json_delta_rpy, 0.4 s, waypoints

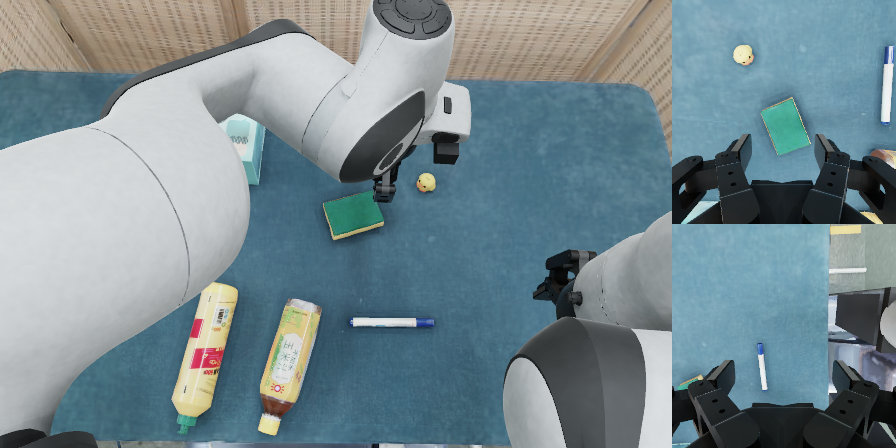R 328 -248 311, -3 -1 -100, -100 -1 3, 85. L 567 -68 192, 2 -2 -100, -100 -2 -2, 56. Camera 238 -17 853, 34 1 -94, 9 -100 2

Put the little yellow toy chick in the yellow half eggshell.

{"left": {"position": {"x": 77.3, "y": -99.6, "z": -115.9}, "rotation": {"roll": 1.3, "pitch": 1.2, "yaw": 0.8}}}
